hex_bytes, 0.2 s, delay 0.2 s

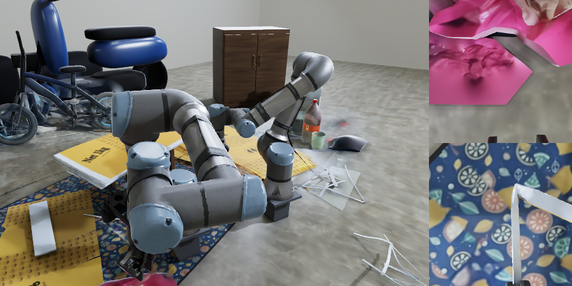R 8 727 1311, -1 100 0, -98 -1 -20, 6. L -162 546 513, -14 98 10, 53 0 85, 30. Camera 922, 0 41 91, 100 0 0

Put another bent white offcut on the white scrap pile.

5E06338218007FF8EBFFE800800800800800800A76
